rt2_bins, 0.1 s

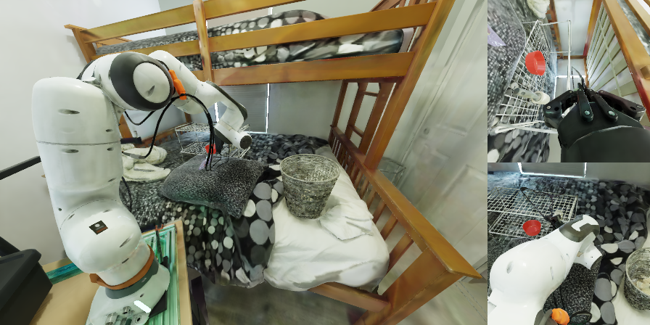R 466 562 360, -6 100 -6, 4 7 100, 7. Camera 235 -351 620, 33 81 -48, 91 -40 -5

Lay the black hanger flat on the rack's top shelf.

0 128 129 124 128 128 128 254
